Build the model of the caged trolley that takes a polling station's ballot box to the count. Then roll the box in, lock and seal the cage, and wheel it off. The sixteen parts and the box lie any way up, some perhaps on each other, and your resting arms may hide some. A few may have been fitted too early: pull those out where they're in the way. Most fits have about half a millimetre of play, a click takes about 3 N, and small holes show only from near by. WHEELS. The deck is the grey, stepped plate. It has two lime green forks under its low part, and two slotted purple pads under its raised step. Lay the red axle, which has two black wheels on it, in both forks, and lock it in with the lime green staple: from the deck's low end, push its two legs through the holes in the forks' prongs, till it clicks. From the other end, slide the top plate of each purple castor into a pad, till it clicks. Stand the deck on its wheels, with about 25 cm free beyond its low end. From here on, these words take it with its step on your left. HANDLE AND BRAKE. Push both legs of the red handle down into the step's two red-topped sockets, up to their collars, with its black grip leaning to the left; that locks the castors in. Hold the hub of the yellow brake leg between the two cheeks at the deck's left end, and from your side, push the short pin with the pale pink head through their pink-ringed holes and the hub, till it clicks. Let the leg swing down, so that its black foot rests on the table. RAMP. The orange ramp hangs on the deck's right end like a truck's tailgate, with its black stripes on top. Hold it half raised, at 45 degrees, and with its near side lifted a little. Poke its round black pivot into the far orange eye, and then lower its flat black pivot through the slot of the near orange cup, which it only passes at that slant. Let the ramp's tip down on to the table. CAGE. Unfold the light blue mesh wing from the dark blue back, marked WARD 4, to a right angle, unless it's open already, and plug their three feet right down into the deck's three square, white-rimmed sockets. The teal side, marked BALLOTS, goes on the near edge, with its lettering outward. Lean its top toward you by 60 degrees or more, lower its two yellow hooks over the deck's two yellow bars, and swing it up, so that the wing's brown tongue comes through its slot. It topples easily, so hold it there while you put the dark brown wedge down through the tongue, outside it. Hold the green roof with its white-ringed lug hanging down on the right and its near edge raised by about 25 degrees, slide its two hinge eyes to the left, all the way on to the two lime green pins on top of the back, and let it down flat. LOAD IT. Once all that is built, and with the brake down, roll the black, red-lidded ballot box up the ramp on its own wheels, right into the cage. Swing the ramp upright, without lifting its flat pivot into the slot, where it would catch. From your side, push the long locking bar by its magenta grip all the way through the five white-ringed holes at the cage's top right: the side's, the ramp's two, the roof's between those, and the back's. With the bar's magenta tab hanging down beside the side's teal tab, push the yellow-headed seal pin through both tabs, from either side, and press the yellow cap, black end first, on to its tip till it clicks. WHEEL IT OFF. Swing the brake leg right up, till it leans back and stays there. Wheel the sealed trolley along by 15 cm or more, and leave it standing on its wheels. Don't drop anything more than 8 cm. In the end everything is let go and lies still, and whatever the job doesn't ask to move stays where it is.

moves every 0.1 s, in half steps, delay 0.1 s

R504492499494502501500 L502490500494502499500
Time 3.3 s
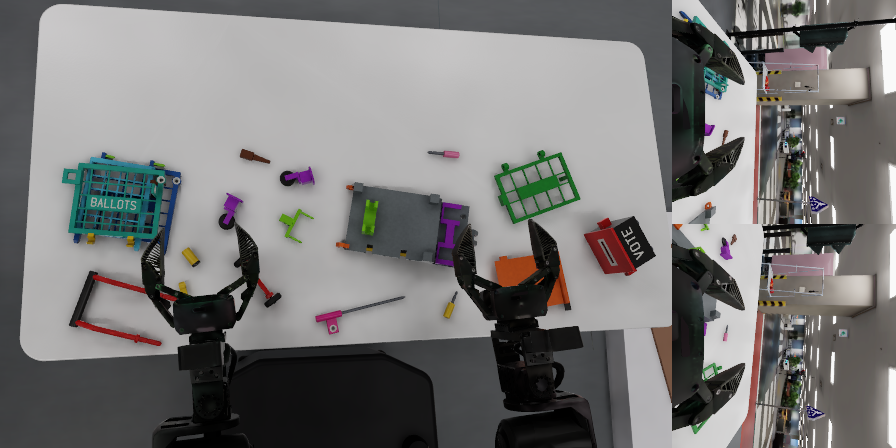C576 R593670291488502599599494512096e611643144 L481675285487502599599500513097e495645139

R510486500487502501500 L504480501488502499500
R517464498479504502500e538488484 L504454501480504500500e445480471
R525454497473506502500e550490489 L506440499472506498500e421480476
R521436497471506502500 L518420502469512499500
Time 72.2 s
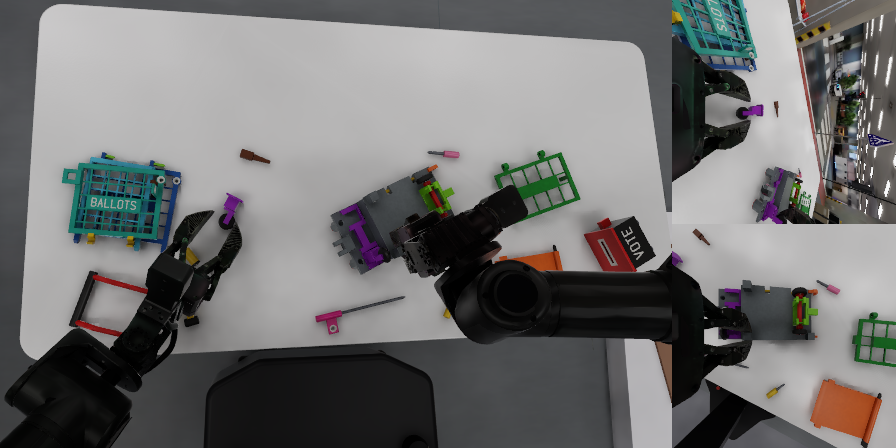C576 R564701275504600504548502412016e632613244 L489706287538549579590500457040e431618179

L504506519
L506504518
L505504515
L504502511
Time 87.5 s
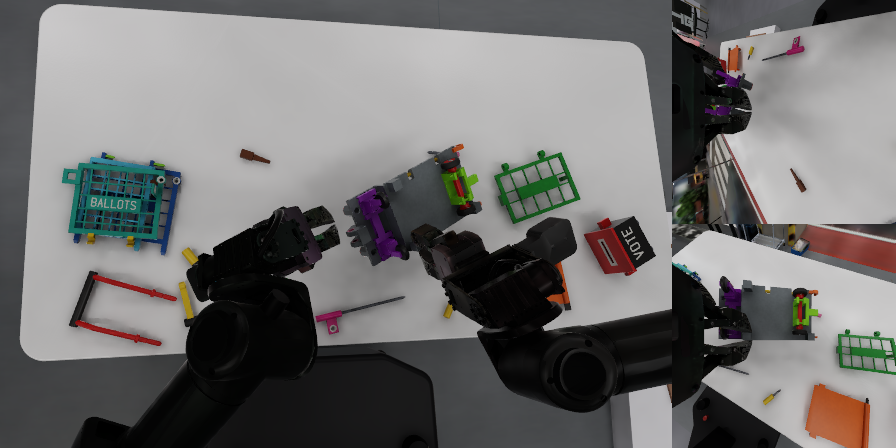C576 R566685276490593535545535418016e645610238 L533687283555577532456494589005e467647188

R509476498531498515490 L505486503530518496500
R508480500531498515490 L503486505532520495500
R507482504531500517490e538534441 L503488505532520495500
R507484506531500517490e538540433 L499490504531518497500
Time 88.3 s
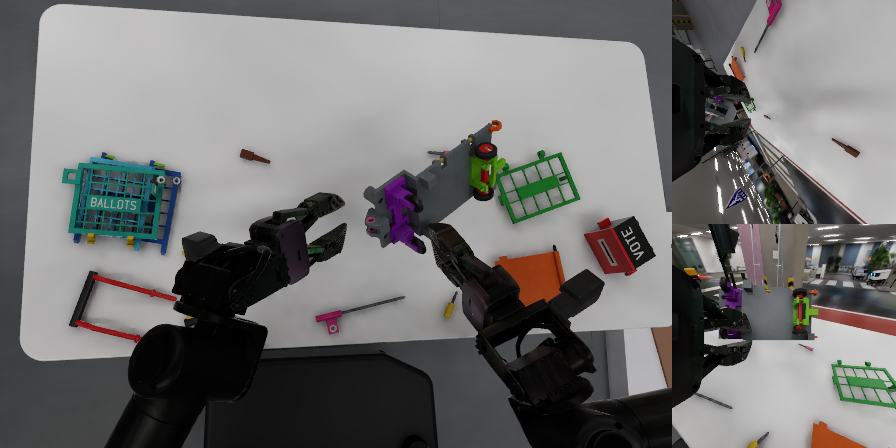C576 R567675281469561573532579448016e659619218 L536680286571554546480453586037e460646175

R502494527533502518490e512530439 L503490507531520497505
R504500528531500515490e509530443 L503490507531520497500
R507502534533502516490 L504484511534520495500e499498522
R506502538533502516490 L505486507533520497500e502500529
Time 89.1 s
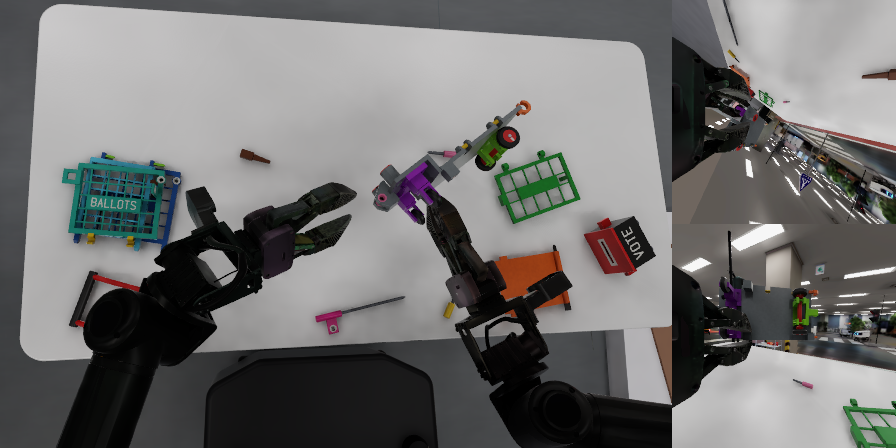C576 R567674296460508591508600495016e657630204 L539673288587525542498416554046e457643185

R500504529519502508490 L504488511519512498500
R500504518509502504490 L506486510519512496500
R498498518513500507490 L509482506530518494500
R495496511509500506490 L508480512534520495500
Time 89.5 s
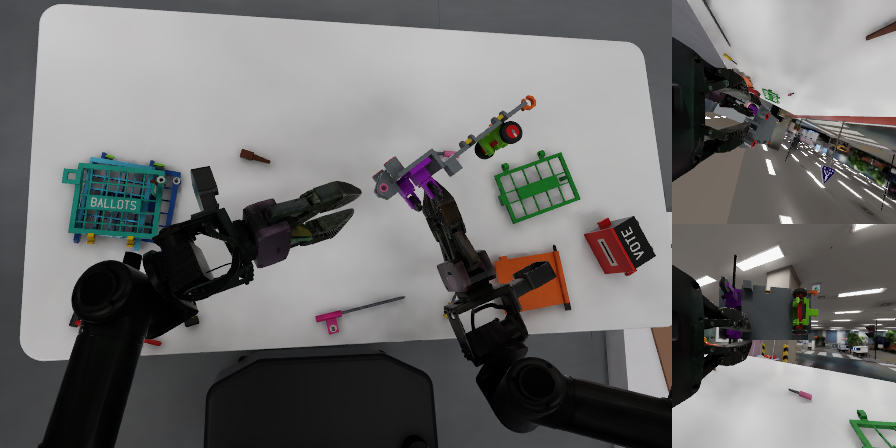C576 R566675301460495592502600506016e653634204 L540670288592516536501407537046e458642195

R501498506 L507476516534520495500
R498496502 L509474516532518495500
R498494502 L507474516530516494500
R498494502 L506480512521512497500
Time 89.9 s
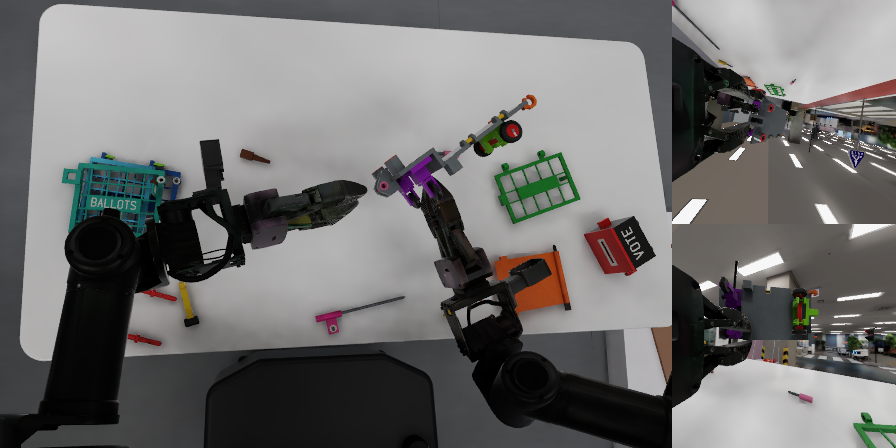C576 R566676301461495592502600507016e651635204 L541667290596506526502401515046e461638207

R498494502 L508480510519512496500
R498496502 L511482505523516497500
R498496502 L509484504519514498500e492470537
L507486506515510499500e492474529
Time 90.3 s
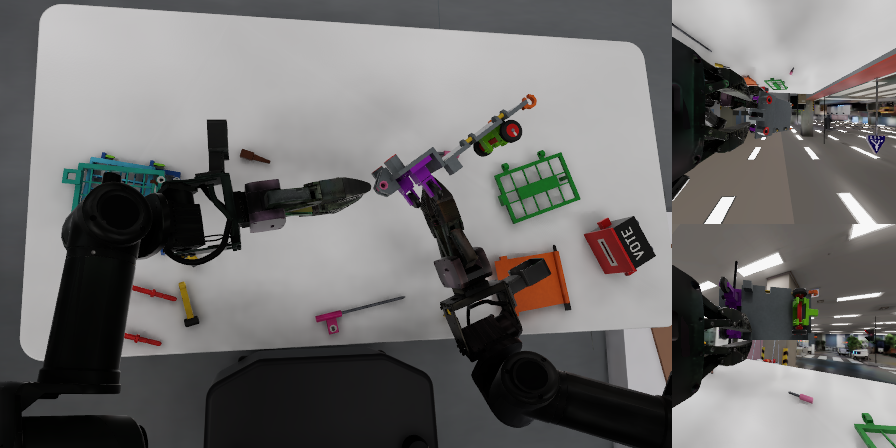C576 R566675301461494592502600507016e651635204 L542663291598500518500400500046e461634214

L504498501512508501500
L504496501506504499500
hold
hold
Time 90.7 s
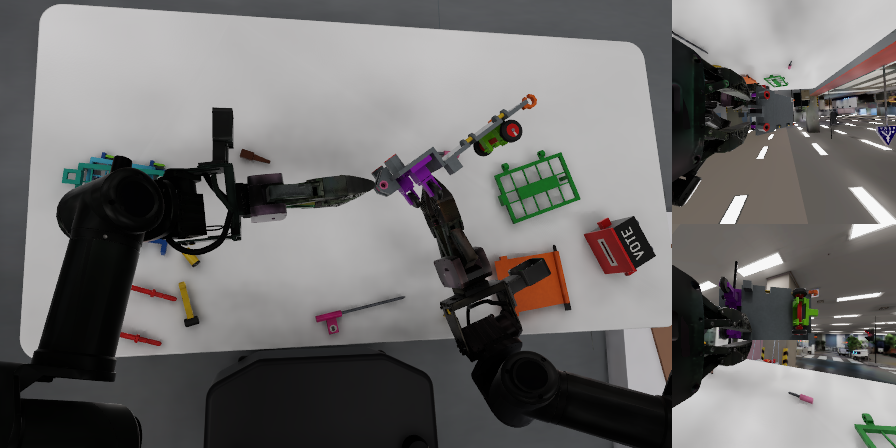C576 R566675301461494592502600507016e651635204 L543663291599499515500400495046e461632217

hold
L506500499
L513500499502502498500
L527500500
L533498501
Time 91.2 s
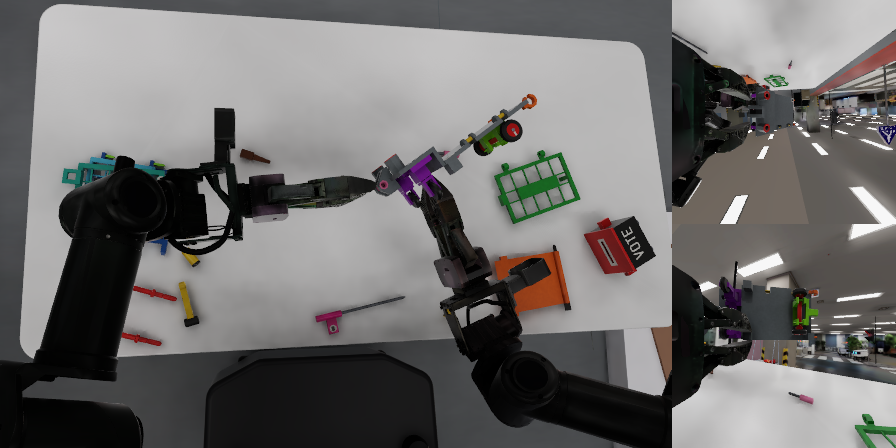C576 R566675301461494592502600507016e651635204 L544664291599499514500400494046e461632217

L525498499
L518498500
L518498502
L520496502
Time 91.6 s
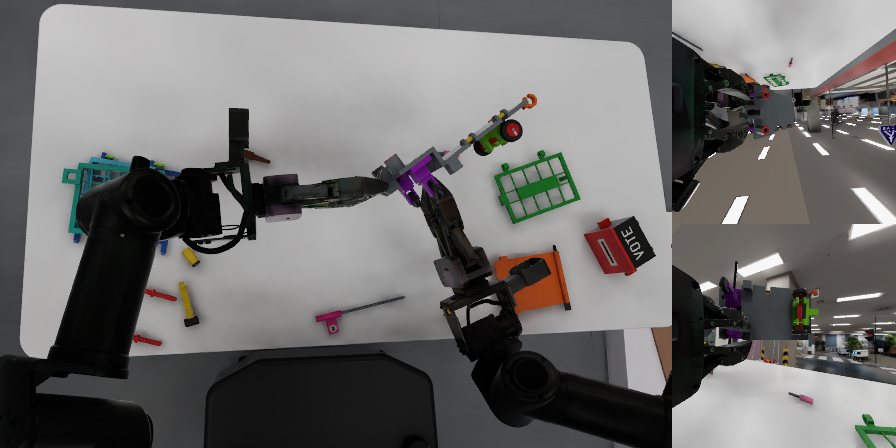C576 R566675301461494592502600507016e651635204 L548664292599499514500400494046e463633218

L518498502
L512498501
L514498501
L516498502
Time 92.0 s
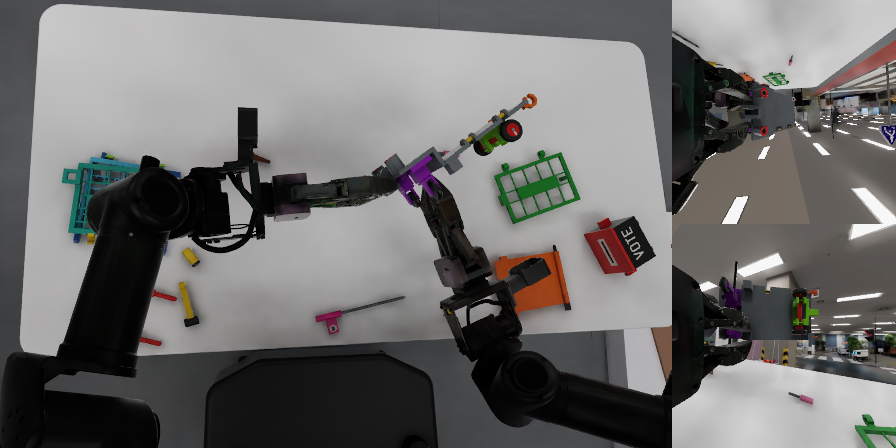C576 R566675301461494592502600507016e651635204 L551664292599499514500400494046e465633218

L512498501
L504498501500498498460
L502500500500498498460
L502500498500500500463
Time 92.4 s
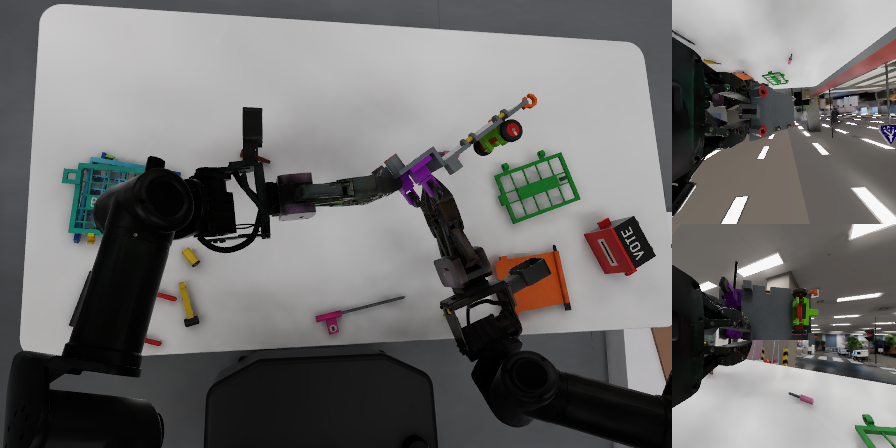C576 R566675301461494592502600507016e651635204 L552663292599499514499400494032e465634218

L502500498500500500475e495494503
L502500498500500500475
L502502498500502500474
hold
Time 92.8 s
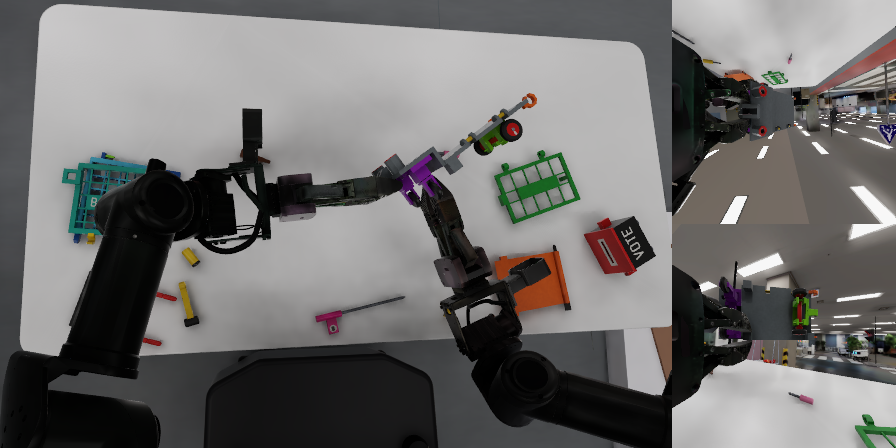C576 R566675302461494592502600507016e651635204 L552663292599498514499400494027e465634218

hold
hold
hold
hold
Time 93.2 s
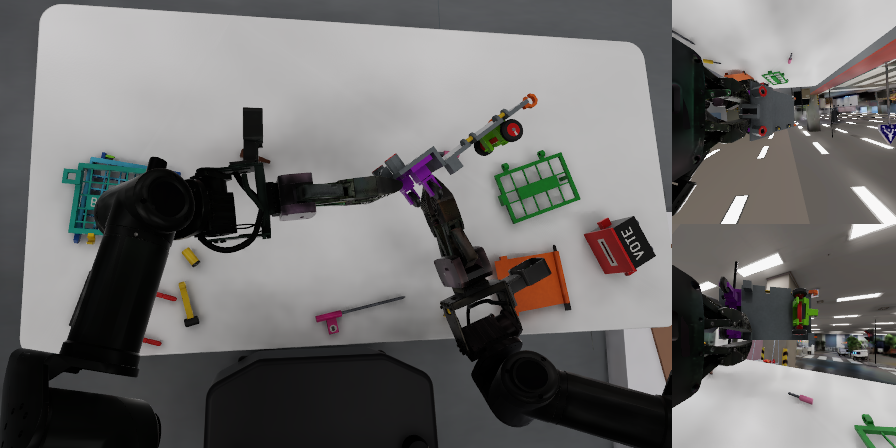C576 R566675302461494592502600507016e651635204 L552663292599498514499400494027e465633219

R498500500500500500514
R498500498500500500513
R498500498500500500511
hold
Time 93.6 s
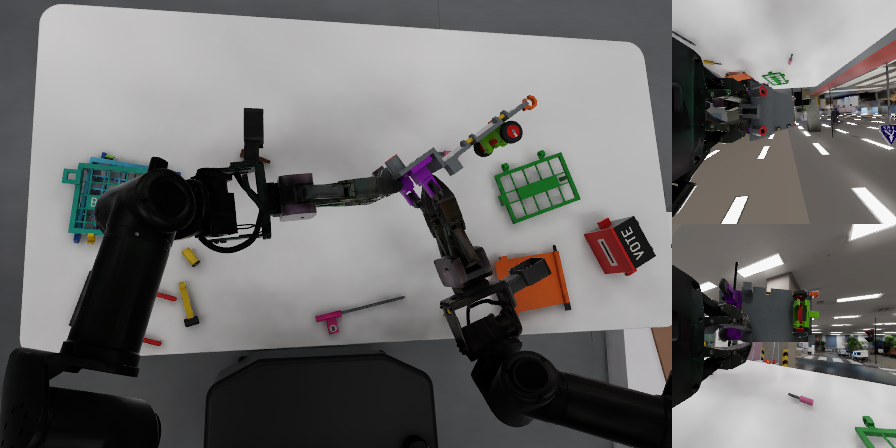C576 R566674301461493592502600508027e651635204 L553664292599499514500400494027e465633219

R502504500 L500496500
R502504500 L500496502
R502504500 L500496502
R506504491 L500496500
R510504482 L500496500
R516506465 L500496502
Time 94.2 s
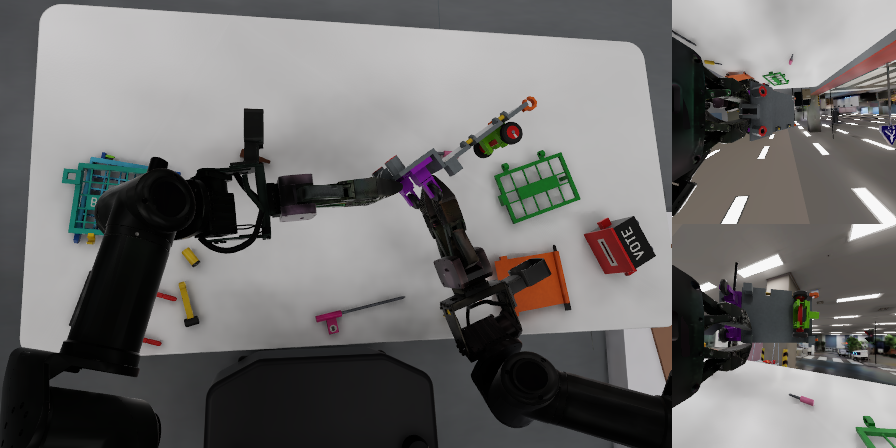C576 R566674301461493592501600508028e651635204 L553664292599499513499400494027e465633219

R521510453 L497500505
R520512457 L497500505
R515510469
R528502477497498493500 L496500501506500501490
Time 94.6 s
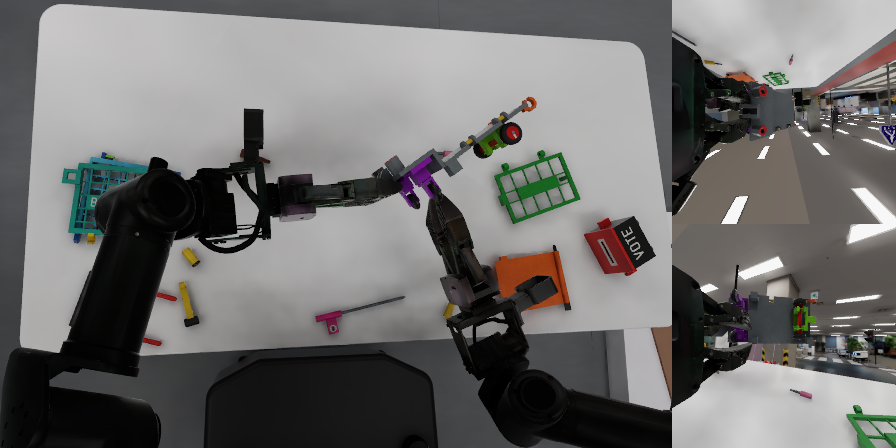C576 R569674294461493592501600508028e655634200 L553664292599499514499400494027e465633219

R539496480498496489500 L492504498511502505490
R558488480500494484500 L487512495517506508490
R564482479498490481500 L485514493521506509490
R564480481498492483500 L484510497521506509490
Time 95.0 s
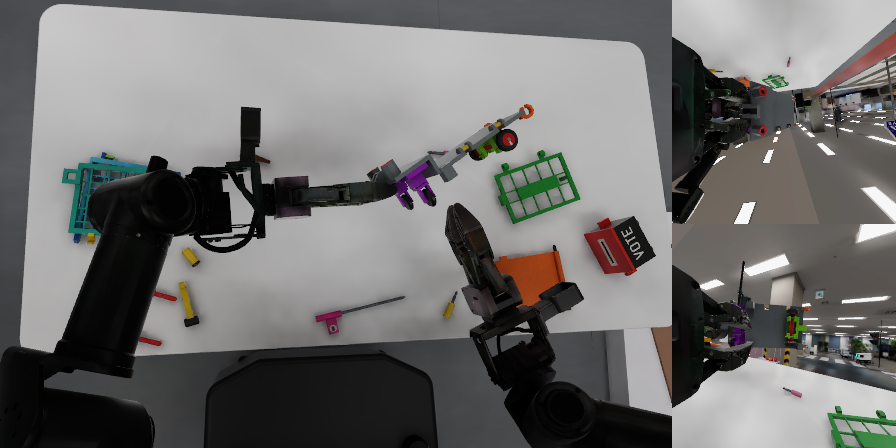C576 R578671289456497590510599508028e664625198 L550666291599502511504401483027e463632218

R564478481500492484500e555434473 L485512495521506509490
R562478477500492484500e552428471 L483516494523508509490
R570482481498494481500 L482512496523508509490
R553484481497494485500 L480516496526508512490
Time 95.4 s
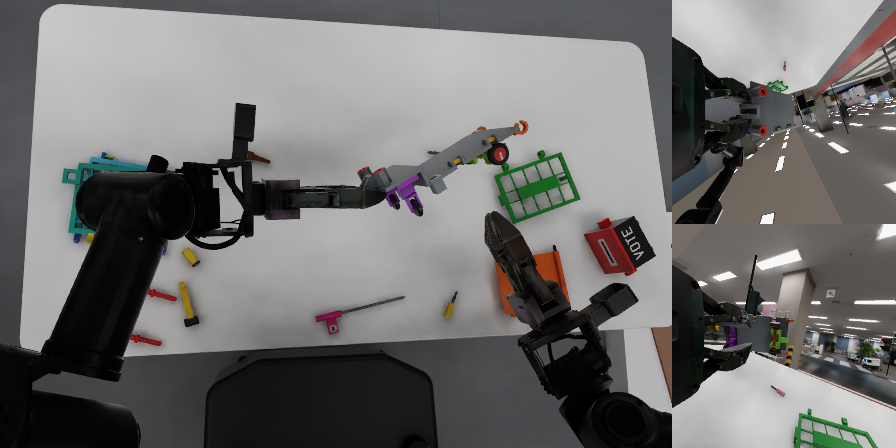C576 R590666286451502587520597510028e674612194 L547670290599507507509406468027e460631218

R546486486499494487500 L475520492532510513490
R528492492500498492500 L473524492534510514490
R515498499 L473524492533510516490
R504502499 L474524490533510516490
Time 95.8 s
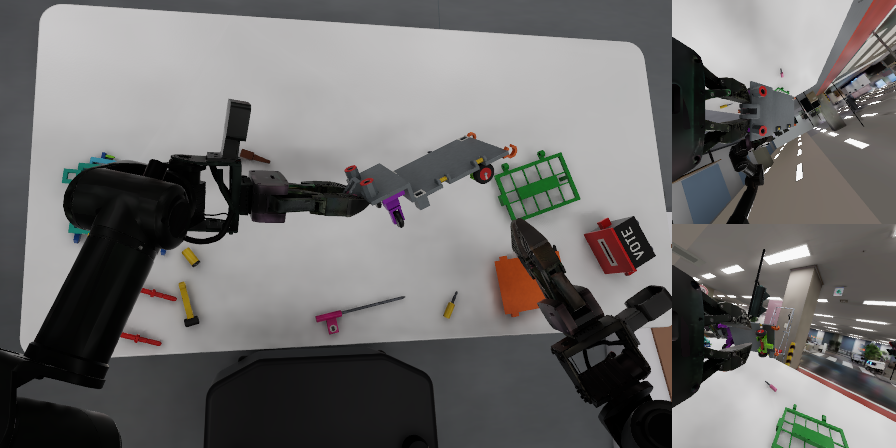C576 R595663284449504586525596510028e678604192 L541674289599516503516417446027e456629216

R504506499 L474526488534510514490
R504506499 L474528486534510514490
R506506499 L474530488531512515490
R504506499 L474528488531512515490
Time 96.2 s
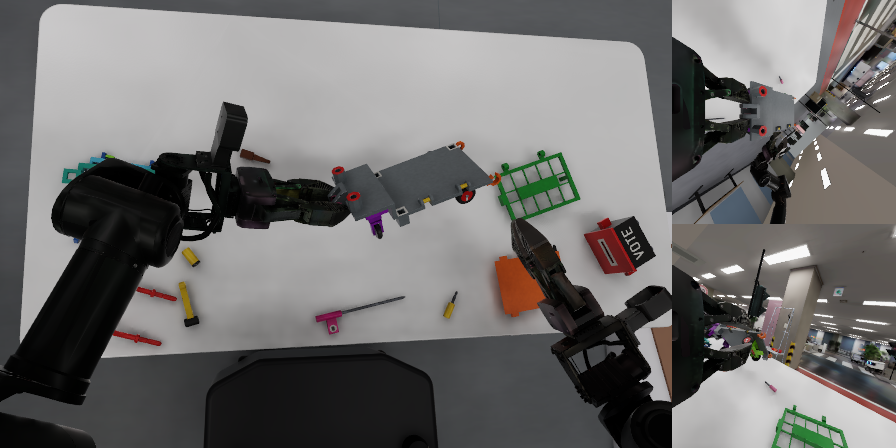C576 R596663284449504586525596510028e678604192 L537679288597525502519432429027e452628213

R504504499 L474526490534510514490
R502504498 L474526490534510514490
L472530488531510515490
L474528488531510515490
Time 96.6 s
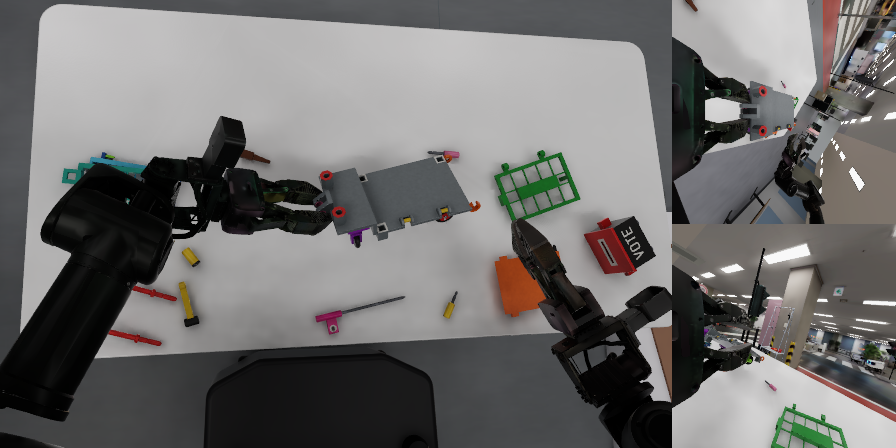C576 R596663284449505586526596510028e678603192 L531684287594535502519454413027e449627210

L472528490534510514490
L474526490532510513490
L477526491528508512490
L483518494521506509490
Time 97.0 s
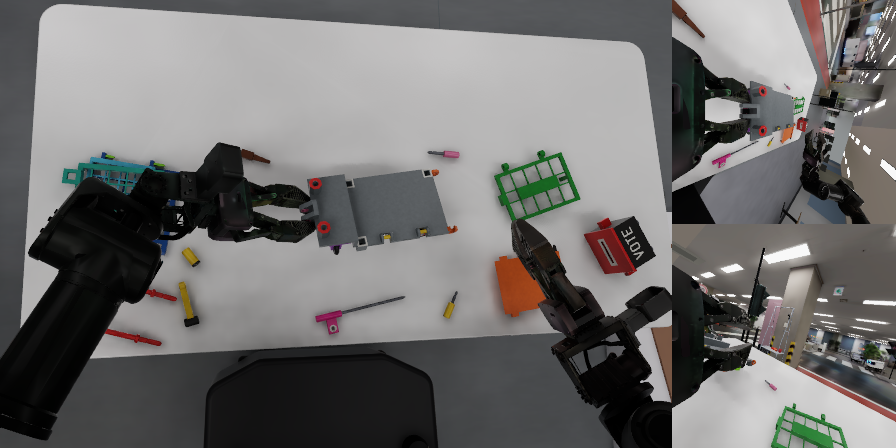C576 R596664284449505586526596510028e678603192 L525690285590544505515480403027e445627206

L487514493515504507490
L486514497515504507490
L489512495515504507490e499506485
L488512497513502507490e499506485
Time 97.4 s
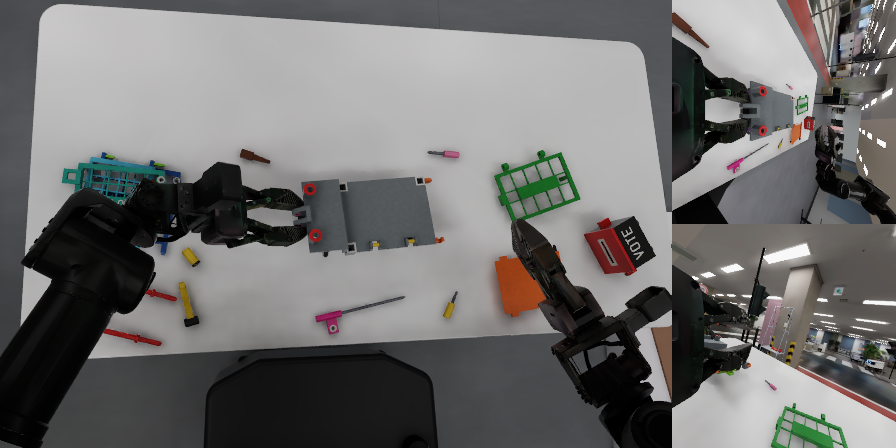C576 R596664284449505586526596509028e678603192 L523692284588548506513490401027e444627204

L494504501508500502490
L494504501510502502490
L487508501513502505490
L490508500507502504490
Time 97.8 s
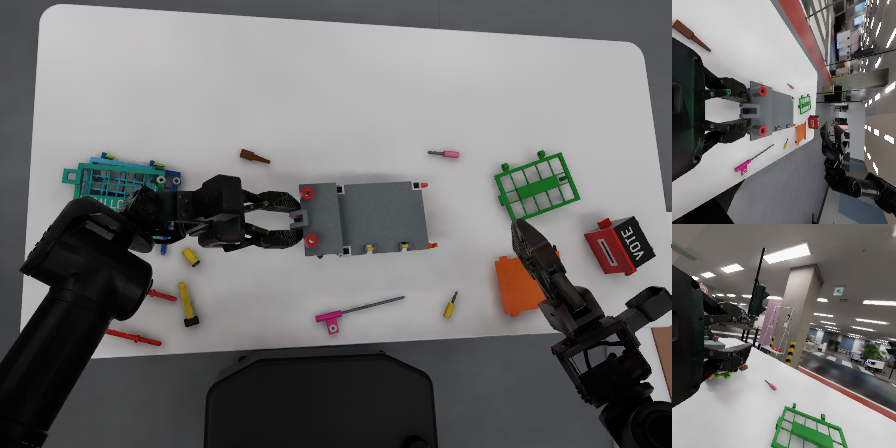C576 R596664284449505586526596509028e678603192 L521694284586550509511498401027e444627202

L496504499
hold
L501498504
L501498504
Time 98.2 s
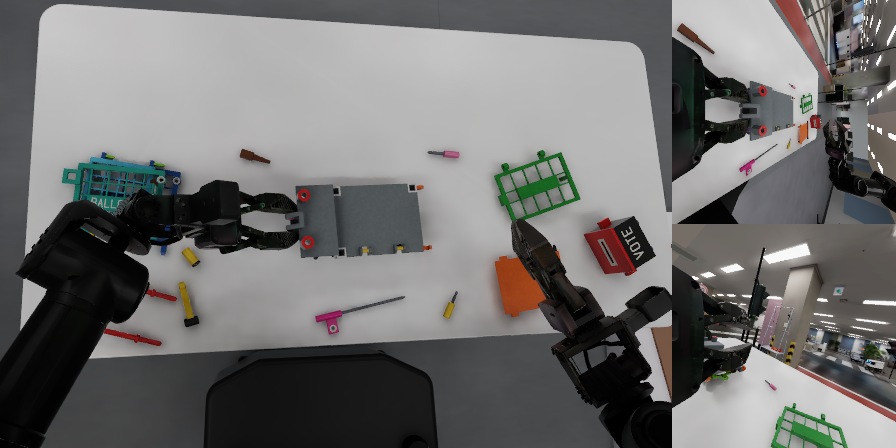C576 R596664284449505586526596509028e678603192 L521694284586551509510499401027e444627202

L501498504
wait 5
L500506498
L500512498
L503524497500498498490
L503532497
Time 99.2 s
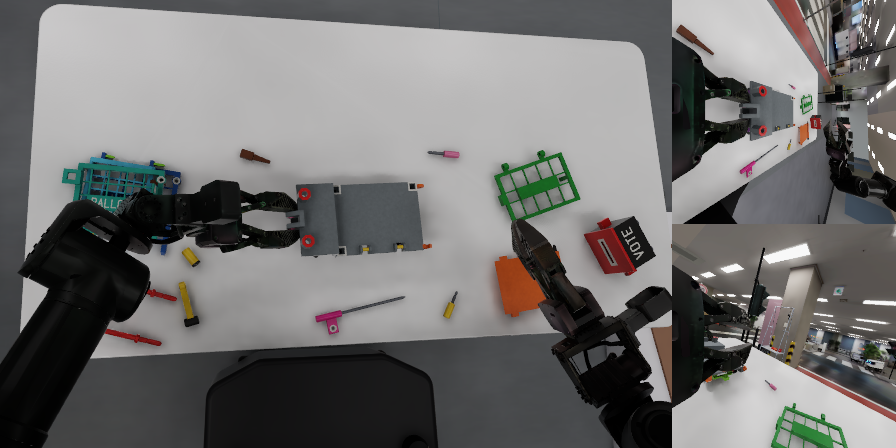C576 R596664284449505586526596509028e678603192 L521696284586550509511500401027e445628202

L502530492500500498490
L499522494
L499514496498500498514
L501508496498500500507
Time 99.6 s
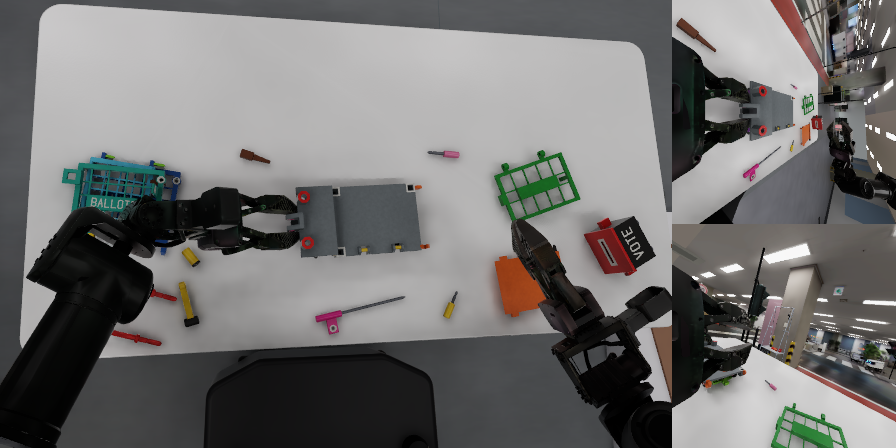C576 R596664284449505586526596509028e678603192 L521700284587549510511501401027e447630203

L501504496498500500506
L497506495
L497506495
L497506495
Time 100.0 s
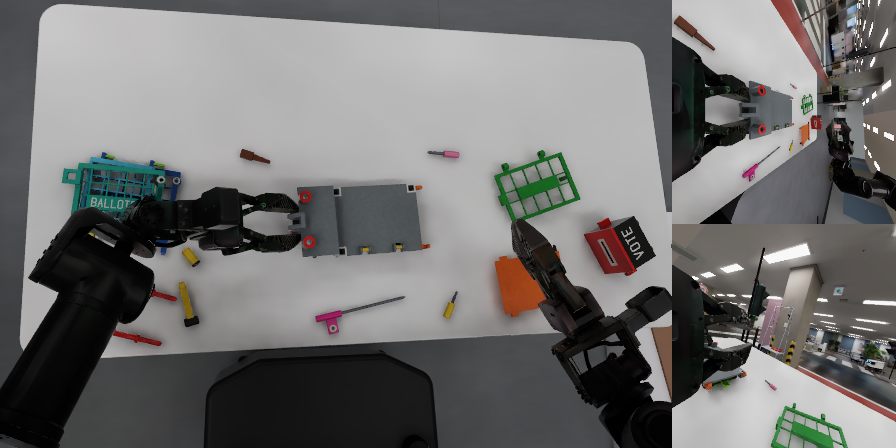C576 R596664284449505586526596509028e678603192 L522700284587548510511501401033e447630203

L489500495
L480494496
L472490496
L472490496
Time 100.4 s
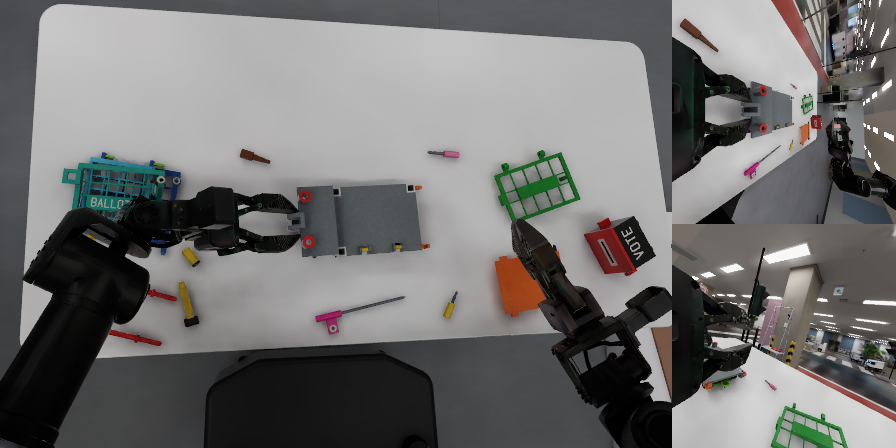C576 R596664284449505586526596509028e678603192 L519699283587548510511500401033e446630202

L477492495
L482492496
L486494497
L486496497
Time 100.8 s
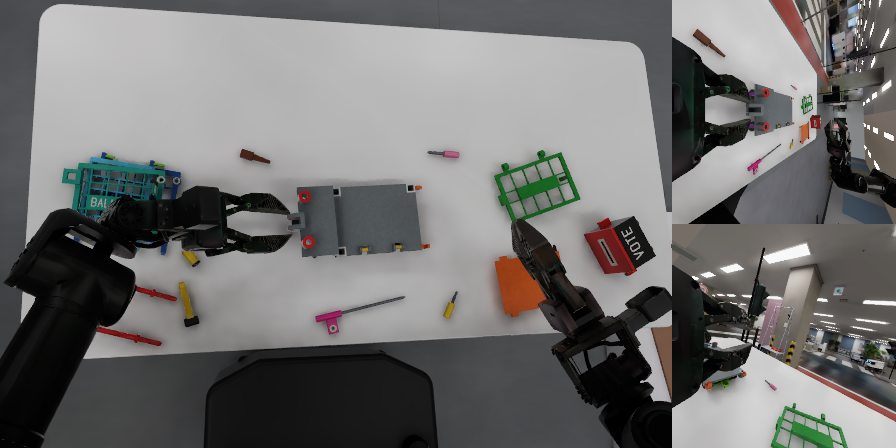C576 R596664284449505586526596509028e678603192 L515697283587548510511500401033e444628201

L484496497
L482494496
L486496497
L492498498
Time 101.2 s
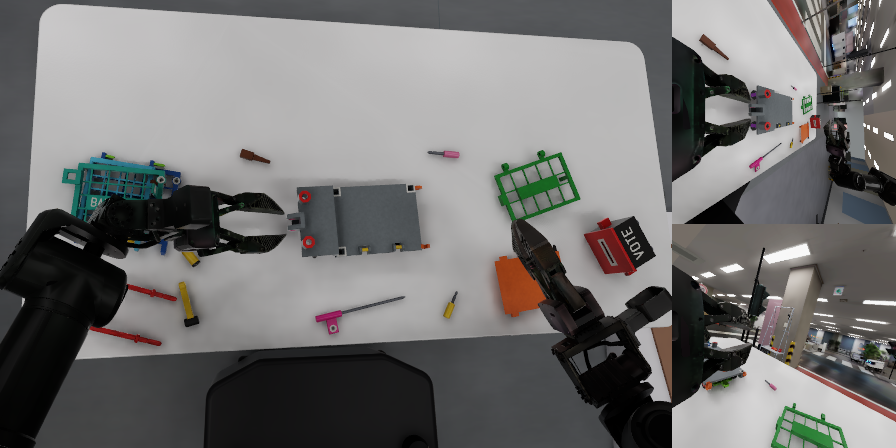C576 R596664284449505586526596509028e678603192 L513696283587548510511500401033e443627200

L498502498
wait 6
R499504504501494496500 L495500495500494500500
R498506508502490492500 L493500492500488500500
R502510519506484483500 L490502481500478502500
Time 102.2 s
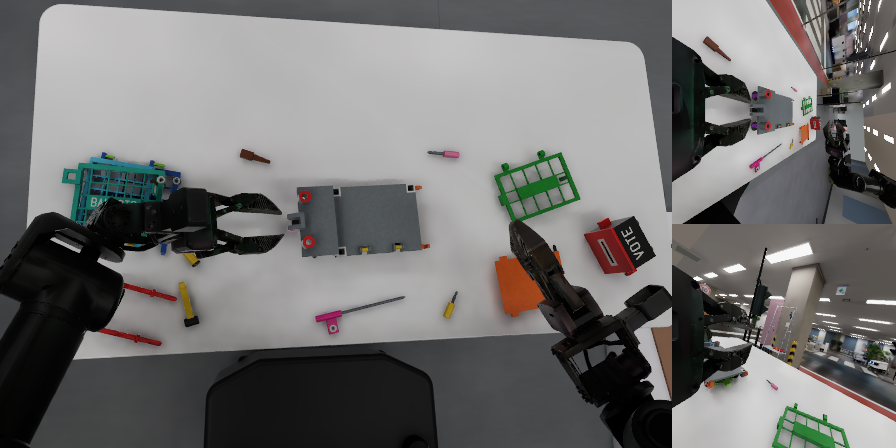C576 R595665284446506584528596510028e679603193 L512696282586549514515500401033e440625197

R501512523509480477500 L489500477500470502500
R504514530510478474500 L484502464498466500500
R501514531510476472500 L485502458498464500500
R505514534510474472500 L482506453498464502509
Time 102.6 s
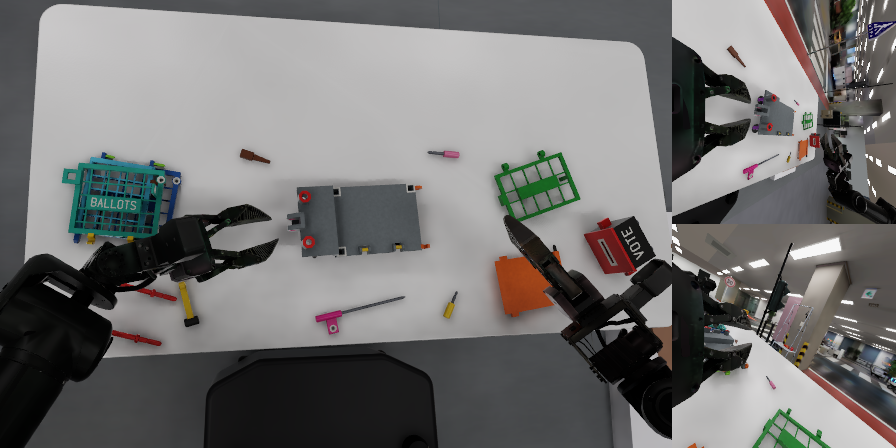C576 R594669287434513574541589521028e679601195 L508695279579549536541501409033e433619186

R505514534510474472500 L482504451498464500509
R505514534511476470500 L479506448498464500507
R501512533510476472500 L479506446496464499500
R499512533510474474500 L479506446496464499500
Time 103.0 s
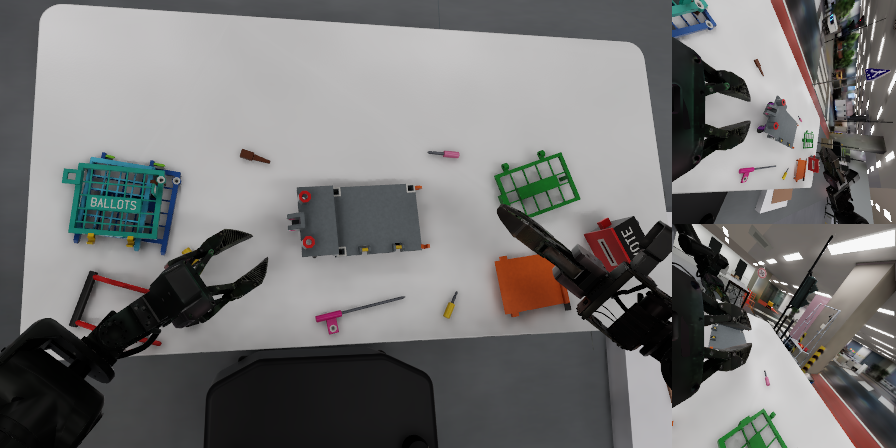C576 R594674291425524562553577535028e678600199 L503696271566549557565501424041e427610176

R500512537510474472500 L479508446498464500500
R500510537510474472500 L480510444498464500500
R498508536510474474500 L478512442496464499500
R498508534510474474500 L478512444496464499500
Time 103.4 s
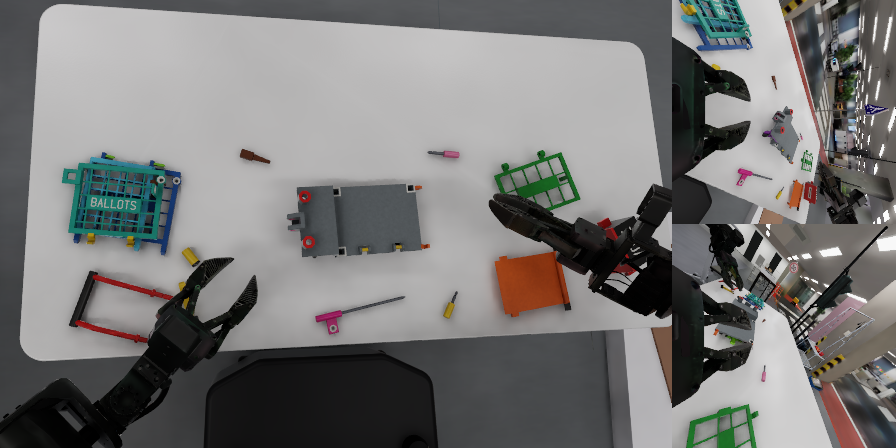C576 R594679296420537548559563550028e676600205 L497696263548549573583502444041e425604172

R497510534510474474500 L478514444496464499500
R497510534510474474500 L480514444496464499500
R497510534510474474500 L479514446496464499500
R497510532510474474500 L481514449498462498500
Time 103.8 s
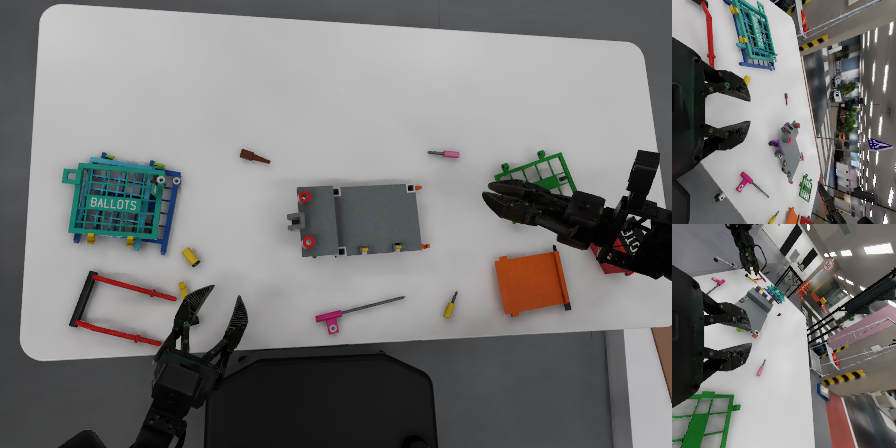C576 R594683301421551535559547565028e673601212 L490698254526550583595503469041e425605167

R495512532510474474500 L480516451498462498500e521534451
R495512530510474474500e472510541 L482520453497462497500
R495512530510474474500e470508541 L477518458498460500500
R495510532510474475500 L480518463500462500500
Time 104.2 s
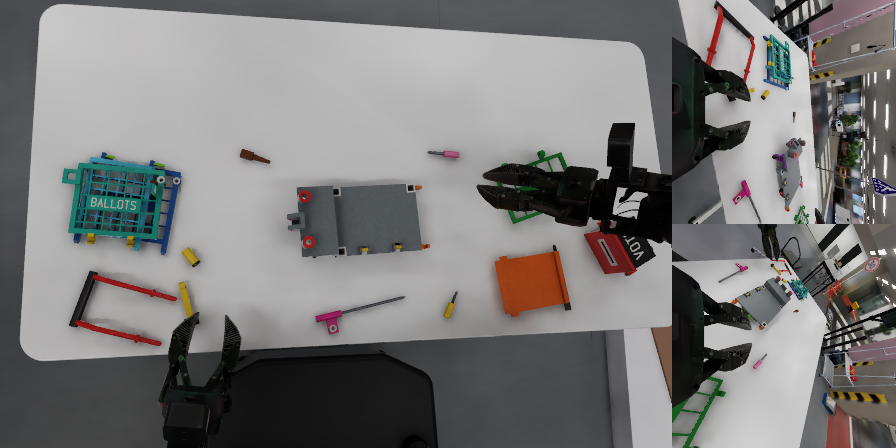C576 R594688305428565524553530579028e668602221 L485701245502550587600503497041e430611158

R493510531508474473500 L482522461498462500500
R495514530508474473500 L483522465498462498500
R493512529508474473500 L486522470498464498500
R496516526508474473500 L491518477498474500500
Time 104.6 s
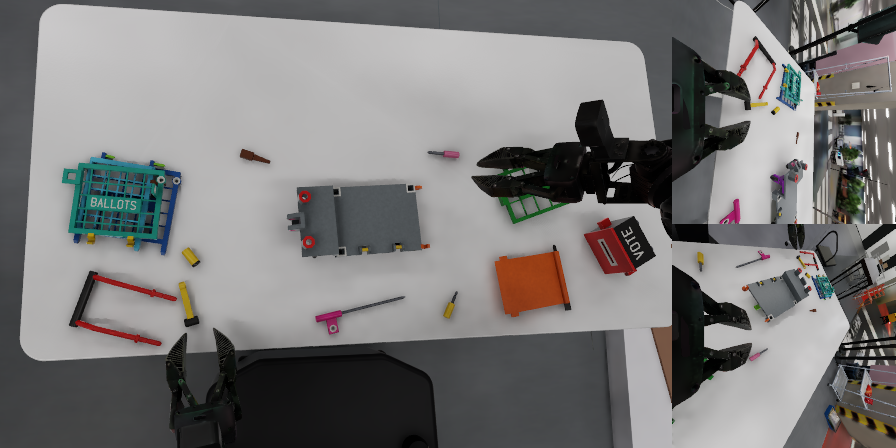C576 R594691310436575516543518588028e662602228 L481704239481550585598502520041e436618151

R494514527508474473500 L495512485500484500500
R496516526508474473500 L497508493500492500500
R496516526508472471500 L501504496
R496516526508474473500
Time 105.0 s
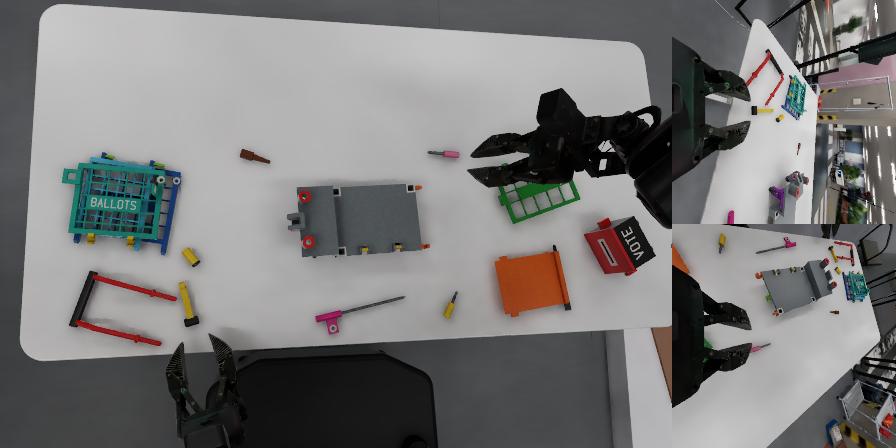C576 R594697315453588509526504597028e653601237 L480706237472550582595503530041e441623148

R495512523507478477500
R498508518504484482500
R497506514503486486500
R499506514505488487500
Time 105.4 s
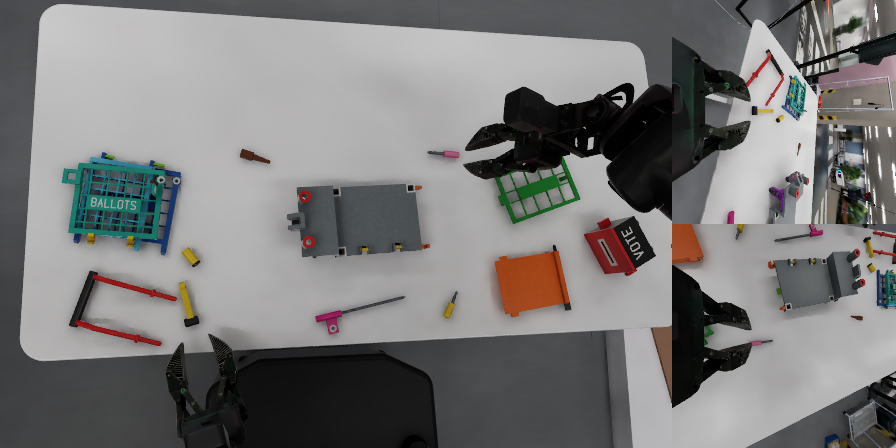C576 R594699319464593507513497599028e646601242 L480706237472550582595503530041e441623148

R497506512505488487500
R497504512503488488500
R497504512502488490500
R499504512502490490500
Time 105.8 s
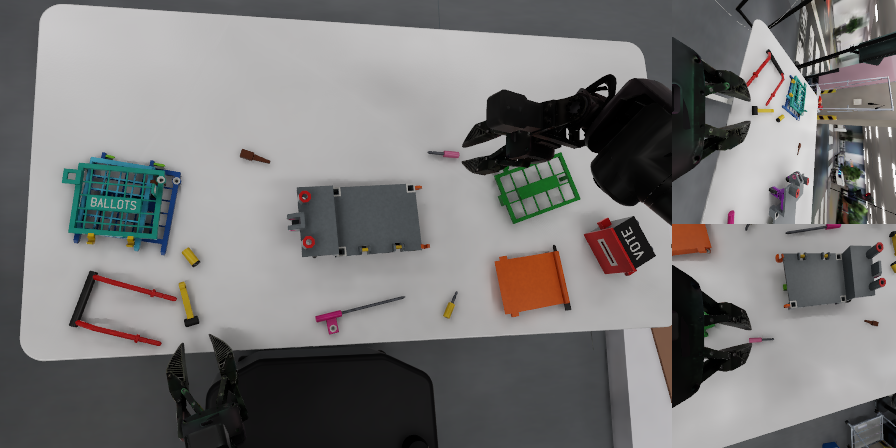C576 R594701320471595507505494600028e642600245 L480706237472550582595502531041e441623148

R499500506501494494500
R497496503
R500496502
hold
